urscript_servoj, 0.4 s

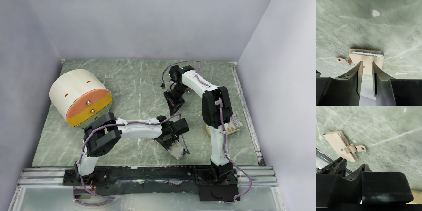R joints 23 126 103 -72 -24 -8, 313 -101 65, -23 35 -91, 44 -80 -41, 0. L joints -70 115 82 -47 -6 65, 186 -49 35, 16 -13 -98, -70 68 -20, 18. Camera -180 10 948, 52 -4 -85, -1 -100 4
servoj([0.3968, 2.1997, 1.7916, -1.2559, -0.4191, -0.1419]) # right
rq_move(255) # right
servoj([-1.2251, 2.0096, 1.4239, -0.8128, -0.1122, 1.1409]) # left
rq_move(202) # left

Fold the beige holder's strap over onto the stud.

servoj([0.3778, 2.2263, 1.8302, -1.2764, -0.4779, -0.1784]) # right
servoj([-1.1857, 2.1767, 1.7956, -1.1976, -0.0182, 1.1333]) # left
rq_move(198) # left
